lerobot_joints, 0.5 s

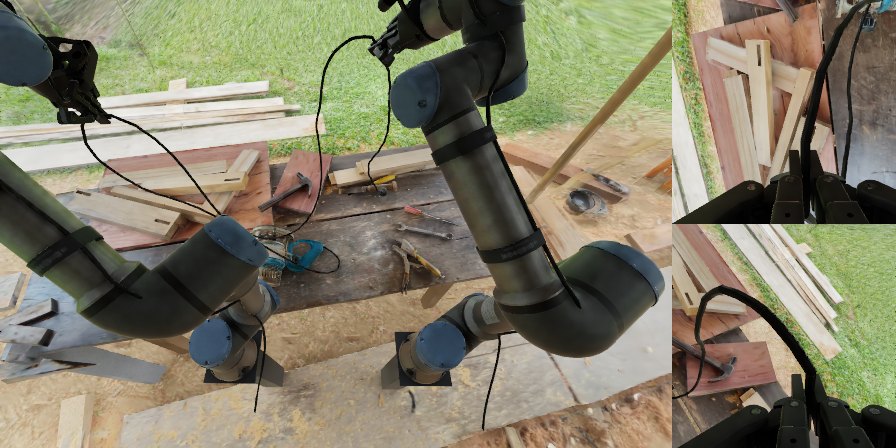R joints -57 -81 -66 -71 94 -37, 511 -113 1436, 62 48 -62, 78 -46 43, 7. L joints -38 -81 -54 -123 77 137, 375 474 1362, 32 2 -95, -95 -3 -32, 7. Camera -156 -38 1773, 54 1 -84, 1 -100 -1
{"right_j1.pos": -56.9, "right_j2.pos": -81.1, "right_j3.pos": -66.2, "right_j4.pos": -71.3, "right_j5.pos": 93.7, "right_j6.pos": -36.7, "right_grip.pos": 7, "left_j1.pos": -37.9, "left_j2.pos": -80.6, "left_j3.pos": -54.0, "left_j4.pos": -122.6, "left_j5.pos": 76.5, "left_j6.pos": 137.5, "left_grip.pos": 8}

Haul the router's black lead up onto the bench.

{"right_j1.pos": -58.0, "right_j2.pos": -82.0, "right_j3.pos": -64.9, "right_j4.pos": -71.0, "right_j5.pos": 95.0, "right_j6.pos": -38.1, "right_grip.pos": 0, "left_j1.pos": -37.9, "left_j2.pos": -80.6, "left_j3.pos": -54.0, "left_j4.pos": -122.6, "left_j5.pos": 76.5, "left_j6.pos": 137.5, "left_grip.pos": 0}
